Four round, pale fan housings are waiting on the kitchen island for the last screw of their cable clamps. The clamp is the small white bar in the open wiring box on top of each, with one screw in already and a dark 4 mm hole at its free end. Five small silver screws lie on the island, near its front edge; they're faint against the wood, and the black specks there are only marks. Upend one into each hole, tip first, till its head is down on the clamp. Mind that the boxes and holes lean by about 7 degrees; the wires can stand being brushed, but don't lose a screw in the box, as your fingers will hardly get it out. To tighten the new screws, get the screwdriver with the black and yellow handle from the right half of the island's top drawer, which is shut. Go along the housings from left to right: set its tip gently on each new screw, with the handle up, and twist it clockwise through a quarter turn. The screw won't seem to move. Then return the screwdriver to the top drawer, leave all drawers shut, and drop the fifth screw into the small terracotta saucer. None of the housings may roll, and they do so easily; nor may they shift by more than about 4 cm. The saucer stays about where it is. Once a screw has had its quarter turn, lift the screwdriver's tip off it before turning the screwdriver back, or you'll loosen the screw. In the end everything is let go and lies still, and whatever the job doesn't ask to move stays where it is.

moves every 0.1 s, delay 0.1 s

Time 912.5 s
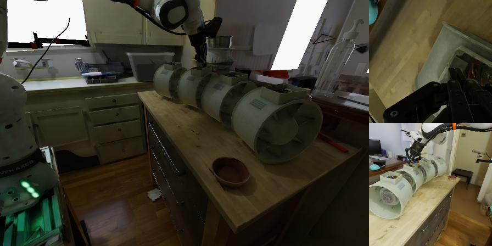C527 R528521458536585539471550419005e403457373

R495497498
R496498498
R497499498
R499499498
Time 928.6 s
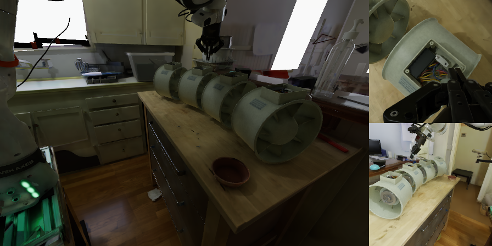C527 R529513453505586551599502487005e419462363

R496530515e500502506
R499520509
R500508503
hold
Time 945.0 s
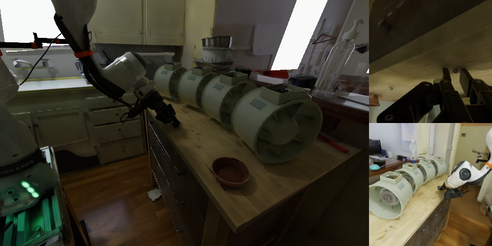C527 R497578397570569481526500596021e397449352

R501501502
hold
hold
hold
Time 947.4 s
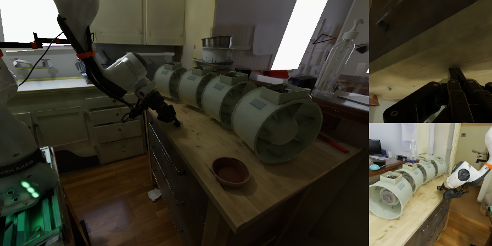C527 R497578397570568480528500596005e398449353

hold
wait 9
R499496499
R499491499
R501480500502501500496
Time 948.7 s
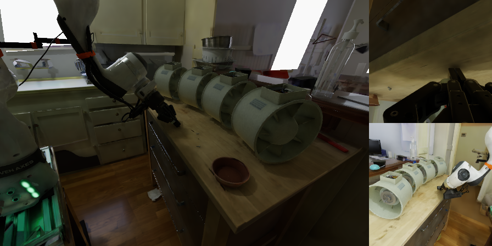C527 R497578397570568480528501596005e398449353

R502468502504502500496
R507451506507504499496
R512435509510506498496
R518426510514509498496
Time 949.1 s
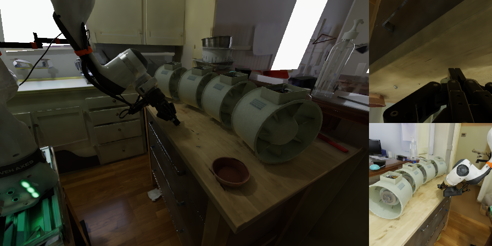C527 R497574396566572478533499594005e394448350

R522422511516511498496
R527421510517513499496
R529422509518514500496
R531424508518514501496
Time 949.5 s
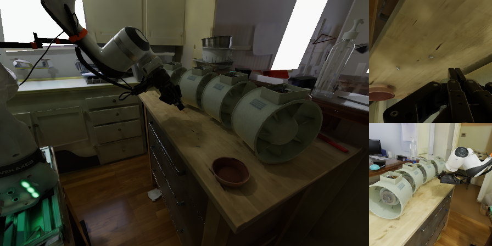C527 R501555397561577480546486587005e386446345

R532425506517515502496
R532427505516516503496
R532429505516516504496
R531434506516516505496
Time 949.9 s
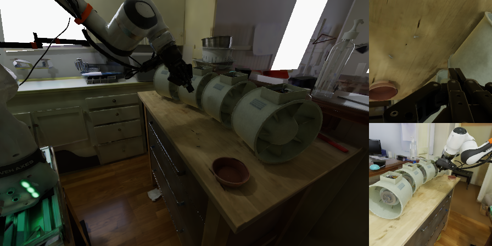C527 R510536397554583487561471574005e383445342

R531437506516515506496
R531443507516515507496
R532448509516514507496
R533454510516514508496
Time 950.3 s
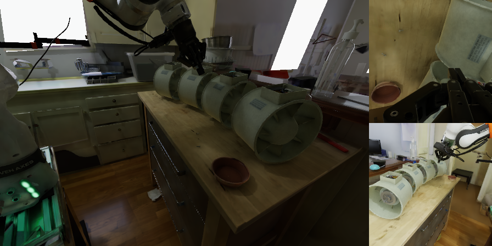C527 R519520395547588496574463556005e384445342

R534459511517514509496
R534463512517513509496
R535466512517513509496
R534471511517512509496
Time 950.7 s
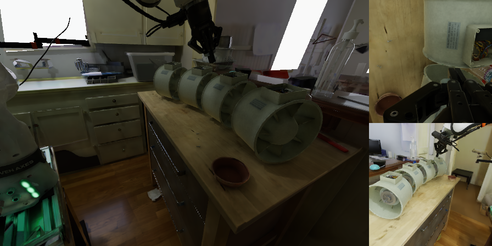C527 R527510395540591507584460537005e391446343

R533474511518512509496
R533479511518512509496
R532483512518512509496
R531488513518511509496
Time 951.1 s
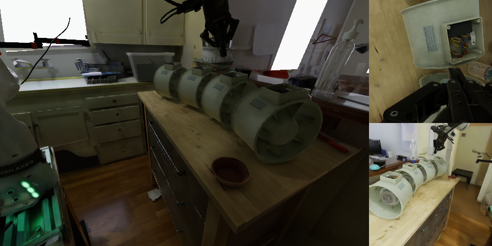C527 R536505395534591522591462517005e399448346

R530492515519511509496
R530498516520511510496
R529503517520511510496
R526508518518510509496
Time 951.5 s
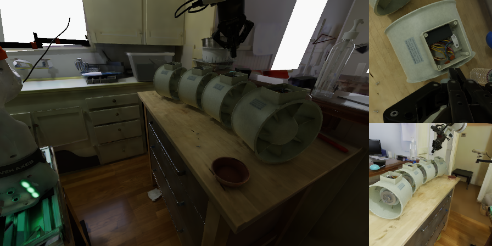C527 R545506396531588537595468497005e407451347

R523510519515508507496
R518507520512507506496
R515504520509505504496
R512501520507504503496
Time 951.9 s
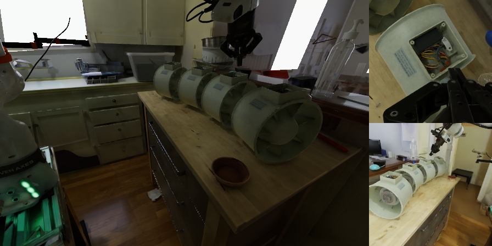C527 R551513397529583548596476484005e414454348

R510498520506503502496
R508497519505502501496
R507495519504502501496
R506496518503501501496
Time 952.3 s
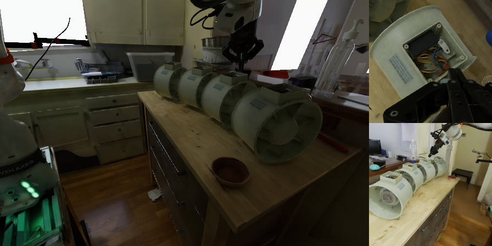C527 R554516398529581551596479479005e416456349

R505496518
R505496518
R504494518
R503492517
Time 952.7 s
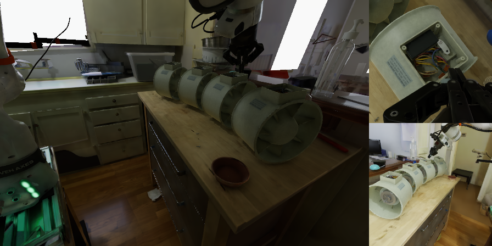C527 R555518399529581552596480478005e417457349

R503490516
R502488515
R502488515
R502488515
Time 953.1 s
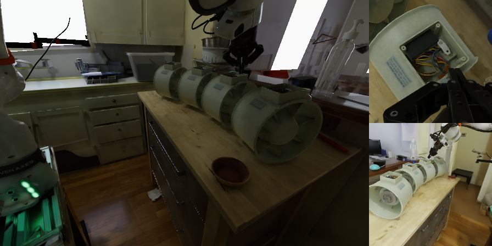C527 R555519399529581552596480478005e417457349

R502490514
R501494509
R501499504
R500501499
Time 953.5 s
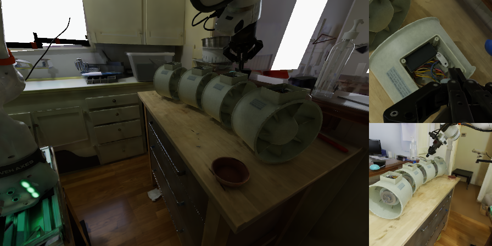C527 R555516403529579553595479478005e418457350

R498502498
R497501498
R497500499
R497500499
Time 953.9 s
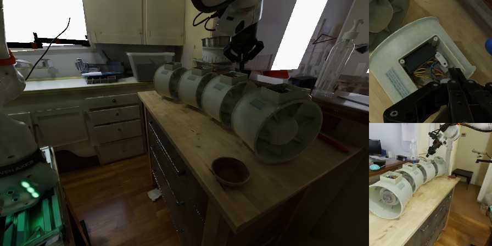C527 R556516403529580553596480478005e419458350

R498500499
hold
hold
hold
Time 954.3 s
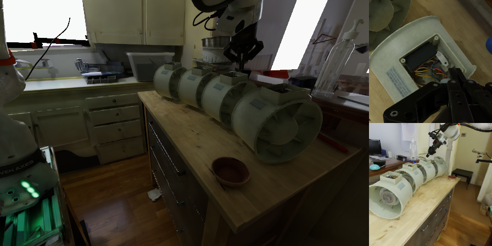C527 R556516403528580553596480478005e419458350

hold
R500505505e500500501
R501514514e504503505
R503519518e506505507
R504518515e505504506
R505513509
R506506505
